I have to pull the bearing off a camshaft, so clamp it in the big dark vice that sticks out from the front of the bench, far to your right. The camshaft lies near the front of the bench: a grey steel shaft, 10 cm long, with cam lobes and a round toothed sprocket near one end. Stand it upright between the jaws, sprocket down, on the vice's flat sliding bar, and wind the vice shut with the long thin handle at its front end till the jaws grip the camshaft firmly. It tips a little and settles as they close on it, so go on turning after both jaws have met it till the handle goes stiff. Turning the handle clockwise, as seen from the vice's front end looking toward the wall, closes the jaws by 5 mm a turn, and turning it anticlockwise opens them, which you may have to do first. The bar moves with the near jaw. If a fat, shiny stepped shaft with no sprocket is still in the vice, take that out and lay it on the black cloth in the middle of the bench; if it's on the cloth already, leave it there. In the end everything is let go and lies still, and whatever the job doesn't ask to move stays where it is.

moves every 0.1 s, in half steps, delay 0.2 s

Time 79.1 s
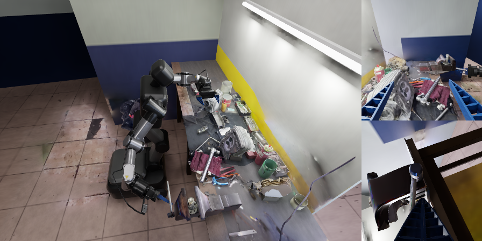C544 R489756344589521460494593535000e421738436 L553687480518501402402499482100e511712600

R506458487
R506458489
R505468493
R506474485
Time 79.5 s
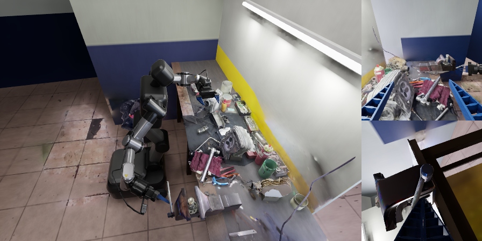C544 R489751342589522460493593535000e421735433 L553687480518501402402499482100e511712600

R508476475
R508474471
R508478471
R508480471
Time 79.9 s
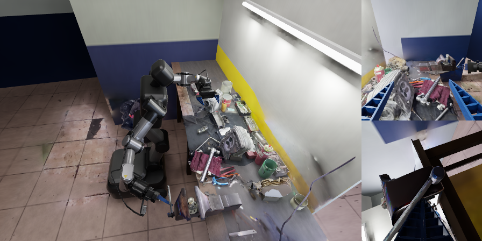C544 R490748339589521461493593535000e422733431 L553687480518501402402499482100e511712600

R506480471
R506480471
R504480468
R503486478
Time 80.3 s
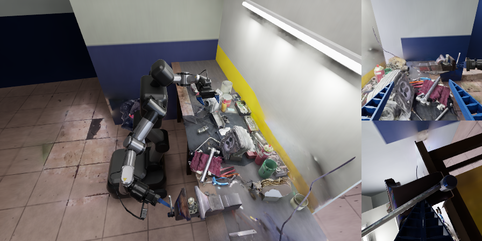C544 R491745333590521461493594535000e427728425 L553687480518501402402499482100e511712600

R503496478498506500500
R502506472500508502500
R504510468500508502500
R504514468500510502500
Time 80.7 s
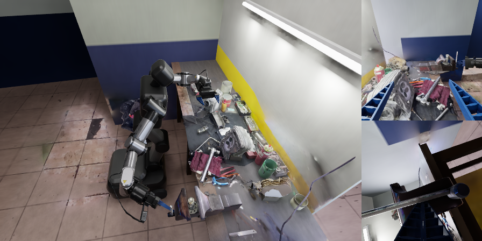C544 R492743330589521459494594534000e430726422 L553687480518501402402499482100e511712600

R504514470500510502500
R504516472499508504500
R502516470501508504500
R502516470501508504500
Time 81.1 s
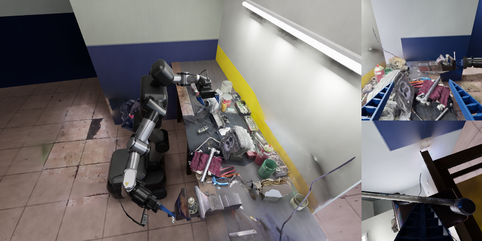C544 R494745324587521454495594534000e434725420 L553687480518501402402499482100e511712600

R501512478499508504500
R500520484500508502500
R500532488502508502500
R496542485503510505500
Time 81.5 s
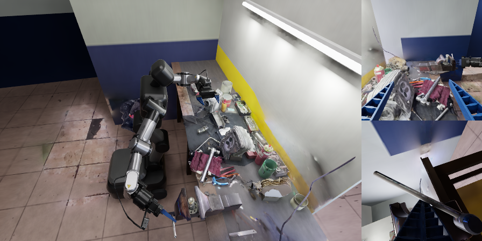C544 R496746319584522450495594533000e439723417 L553687480518501402402499482100e511712600

R496542487501510504500
R495542489501510504500
R493544489503510505500
R495544489503508505500
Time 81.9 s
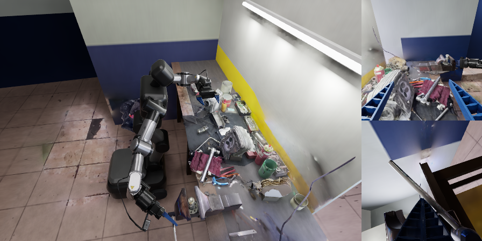C544 R496751315580523445495594532000e440725417 L553687480518501402402499482100e511712600

R495546489503510505500
R499532494501508504500
R499532506
R494544513
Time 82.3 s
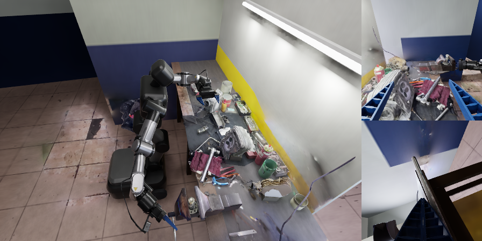C544 R497756312576525440495594533000e442727418 L553687480518501402402499482100e511712600

R493552519
R495556522506498501500
R497550520
R498546518
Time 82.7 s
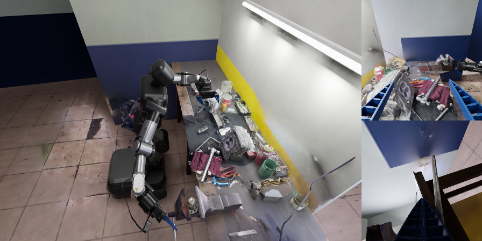C544 R496760313575525439495595532000e442729419 L553687480518501402402499482100e511712600

R498544518
R498546518
R498536516
R499530524505496497500
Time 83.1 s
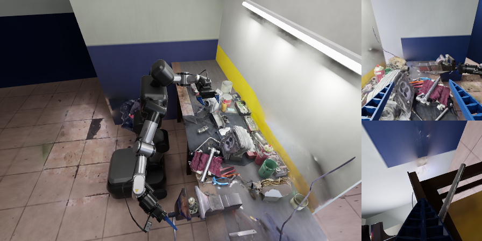C544 R495767315575526439494594532000e442732420 L553687480518501402402499482100e511712600

R498526532505492497500
R497528536505490497500
R497528538502490498500
R500526540503490496500
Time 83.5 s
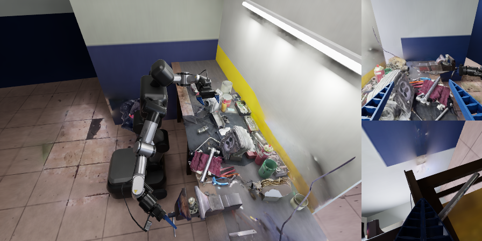C544 R494770319578525442495594533000e442733421 L553687480518501402402499482100e511712600

R500524540503488496500
R501522538503488496500
R501522535505490497500
R503514525502494498500
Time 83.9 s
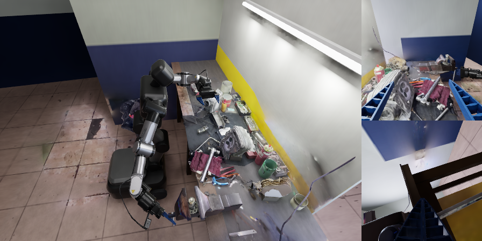C544 R493773325582523447494594533000e441735423 L553687480518501402402499482100e511712600

R500506526502494498500
R499500534503490496500
R499498538503490496500
R497498536502490498500
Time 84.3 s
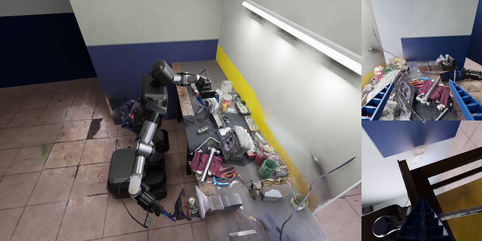C544 R493774328584523450495594533000e439736424 L553687480518501402402499482100e511712600

R497496536500490498500
R498496540503490496500
R500496542503488496500
R500494540500488498500
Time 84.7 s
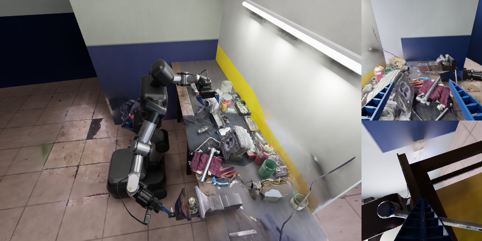C544 R492772334586521454495594534000e434738427 L553687480518501402402499482100e511712600

R504494533500490498500
R504488527500494498500
R505478525
R505474525
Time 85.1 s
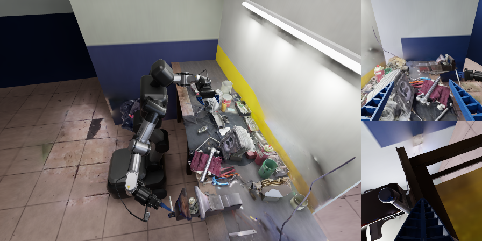C544 R491770339588521458494594534000e430740430 L553687480518501402402499482100e511712600

R505474523
R503474523
R503472523
R505470523
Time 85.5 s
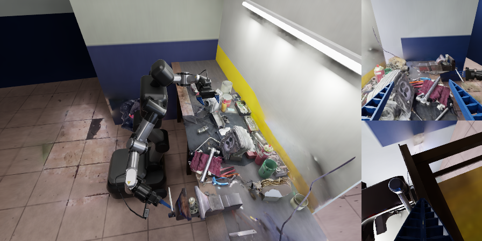C544 R490765342588521458494594534000e426741434 L553687480518501402402499482100e511712600

R505470521
R504478517
R505476509
R504472501
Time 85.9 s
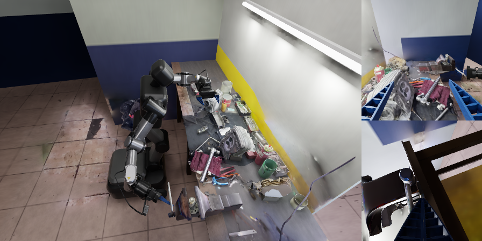C544 R490761344589521459494594534000e422741437 L553687480518501402402499482100e511712600

R503468496
R503462492
R505456491
R505456491
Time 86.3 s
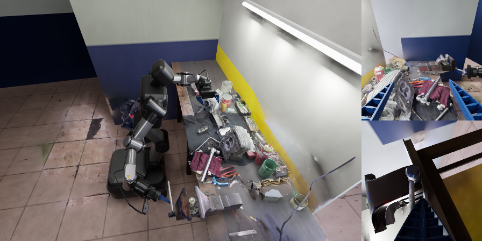C544 R490758344589522459493593535000e421739436 L553687480518501402402499482100e511712600

R505456491
R506456489
R505466493
R506472485
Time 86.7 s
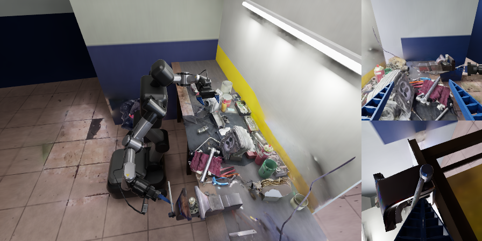C544 R490752342589522459493593535000e420736434 L553687480518501402402499482100e511712600

R505478476
R506476471
R506480471
R506480469
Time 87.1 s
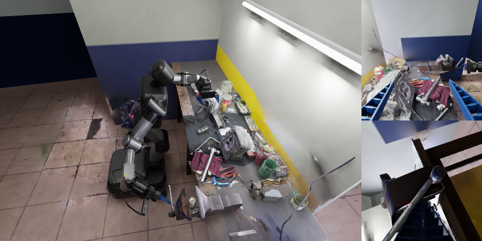C544 R491748339589521460493594534000e422733431 L553687480518501402402499482100e511712600

R506480469
R506480471
R504482470
R503486478
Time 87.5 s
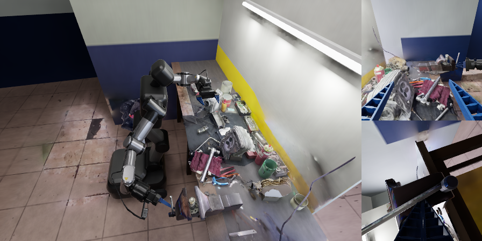C544 R493745333589521460493594534000e427729425 L553687480518501402402499482100e511712600

R503496478500504498500
R502506474500506500500
R502510470500508502500
R504514468499510504500
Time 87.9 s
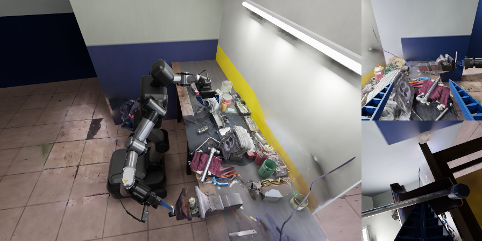C544 R494743330589520459494594534000e430726422 L553687480518501402402499482100e511712600

R504514468501510504500
R504516470502508502500
R502516470500508502500
R502516470499508504500
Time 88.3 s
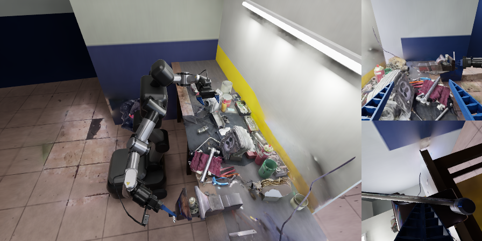C544 R495745323586522454494594534000e435725419 L553687480518501402402499482100e511712600

R501512478501506504500
R500520484502508502500
R500530484499510504500
R498538488501510504500
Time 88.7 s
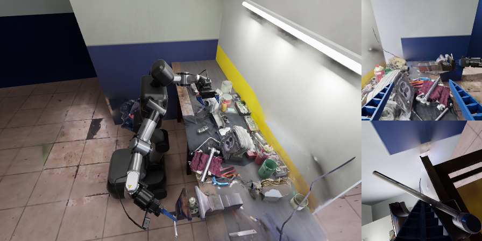C544 R496746319584522451494594534000e439723417 L553687480518501402402499482100e511712600

R493544489503510505500
R493546491503508505500
R495546491503508505500
R495546489503510505500
